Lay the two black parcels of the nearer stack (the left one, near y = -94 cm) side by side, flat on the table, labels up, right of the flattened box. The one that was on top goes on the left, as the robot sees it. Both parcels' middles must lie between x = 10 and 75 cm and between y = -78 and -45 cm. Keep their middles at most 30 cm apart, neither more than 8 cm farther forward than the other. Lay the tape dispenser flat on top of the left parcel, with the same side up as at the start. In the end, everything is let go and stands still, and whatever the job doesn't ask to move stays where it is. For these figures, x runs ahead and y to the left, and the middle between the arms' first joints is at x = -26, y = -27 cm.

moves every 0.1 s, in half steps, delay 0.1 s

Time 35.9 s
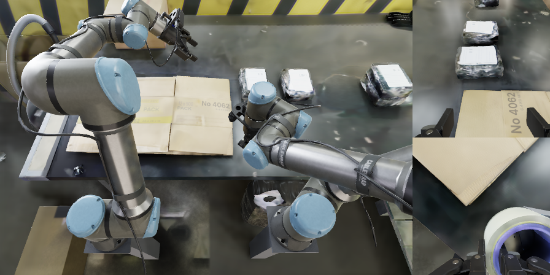C559 R538716365500600500570500571017 L488677455573568502501502400088

R519456579500476500490
R526484606500466500490
R529494614500464500490
R529502623500462500490
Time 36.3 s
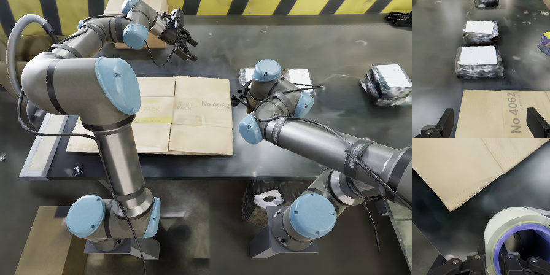C559 R541708380500600500558500582017 L488677455573568502501502400088

R528502623500462500490
R529500625501462498490
R529500625501462498490
R529500623501462498490
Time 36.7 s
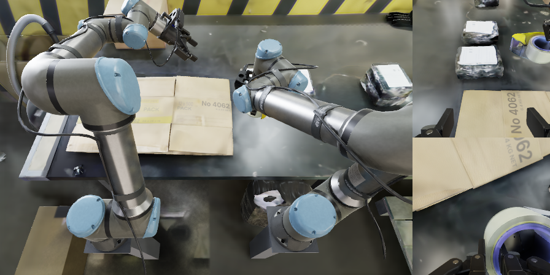C559 R546708403500600501536499593017 L488677455573568502501502400088

R530502622500462500490
R529502623498462499490
R529502623498462499490
R527504618500462500490
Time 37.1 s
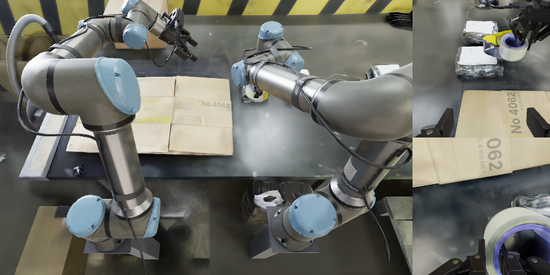C559 R552708425500600501512499599017 L488677455573568502501502400088

R529508610500464500490
R523512585500472500490
R517516565498480499490
R507514532500490500490
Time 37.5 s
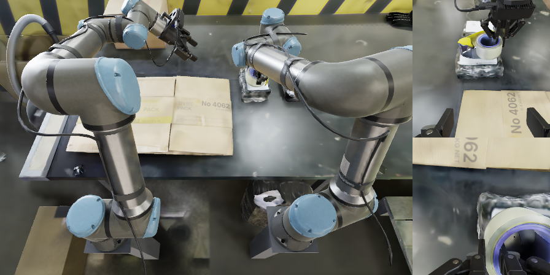C559 R556709444499600501492499600017 L488677455573568502501502400088

R503512517
R501506503
R502504501
hold
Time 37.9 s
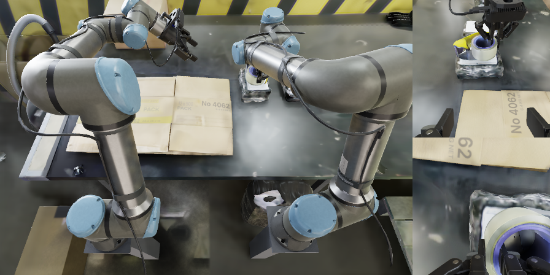C559 R557711447499600501488499599017 L488677455573568502501502400088

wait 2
R500504500
R500510500
R500516500
R500520500
R500520500
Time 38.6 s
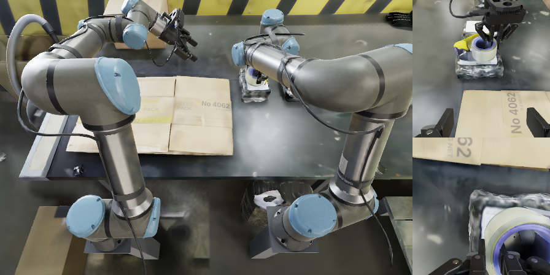C559 R557713447499600501488499599017 L488677455573568502501502400088

R500518500
R500518500
R500512500
R501508498
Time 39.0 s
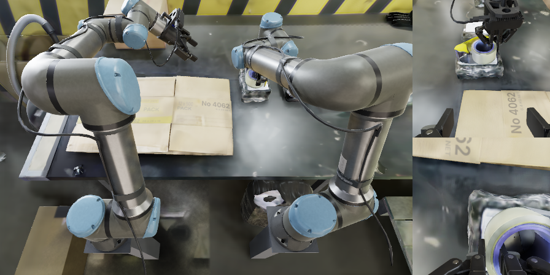C559 R557716447499600501488499599017 L488677455573568502501502400088

hold
hold
hold
hold
R500500500498500499531
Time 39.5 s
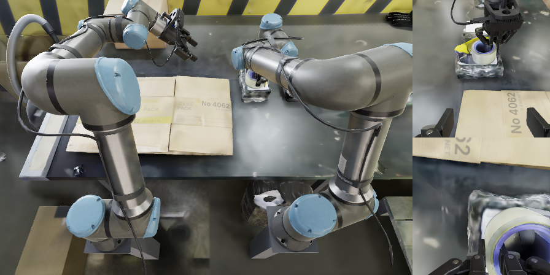C559 R557717447499600501488499599017 L488677455573568502501502400088

R500500500498500499531
R500500500500500500531
R499498502502500501523
R500494500500500500511
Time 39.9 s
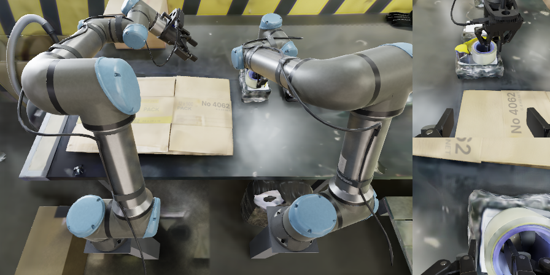C559 R557717447500600500488500599042 L488677455573568502501502400088

R499488502
R500474500
R499462502
R500444500
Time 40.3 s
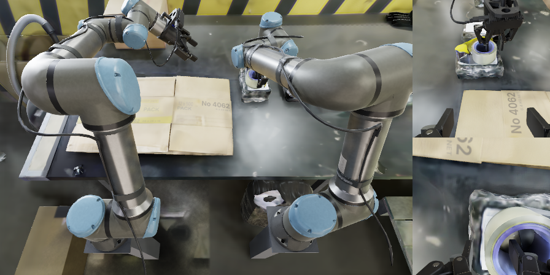C559 R557714447500600500488500599048 L488677455573568502501502400088

R500436500
R502424490
R506420481
R514410465
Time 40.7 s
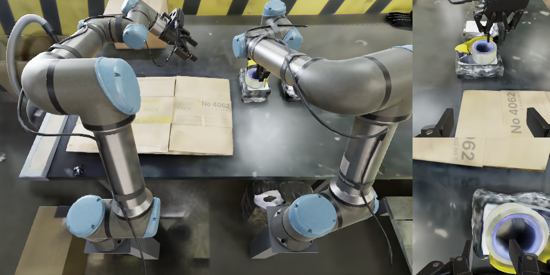C559 R557703446500600500488500599048 L488677455573568502501502400088

R519406454
R523402445
R524406443
R521418448
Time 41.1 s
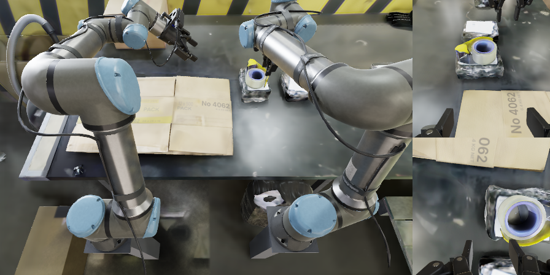C559 R561686437500600500488500599048 L488677455573568502501502400088

R520430456
R512454473
R507470485
R502488496
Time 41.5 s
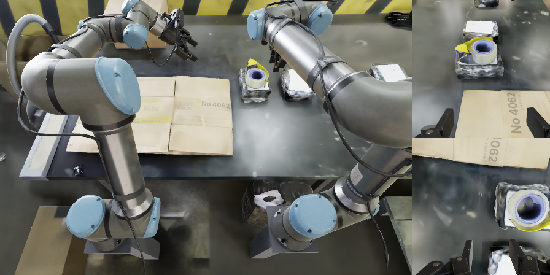C559 R564675430500600500488500599048 L488677455573568502501502400088

R501494498
hold
hold
hold
